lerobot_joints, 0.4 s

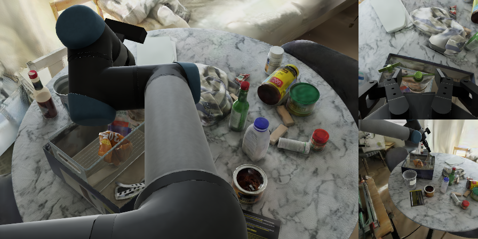R joints -194 -61 83 -139 -105 26, 762 -113 238, 37 -35 -86, -68 -73 0, 54. Camera 146 -10 806, 62 -22 -76, -33 -94 0
{"j1.pos": -193.7, "j2.pos": -61.2, "j3.pos": 83.0, "j4.pos": -139.2, "j5.pos": -104.7, "j6.pos": 25.8, "grip.pos": 64}

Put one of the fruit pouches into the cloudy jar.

{"j1.pos": -192.4, "j2.pos": -64.4, "j3.pos": 84.7, "j4.pos": -142.5, "j5.pos": -107.1, "j6.pos": 25.3, "grip.pos": 16}
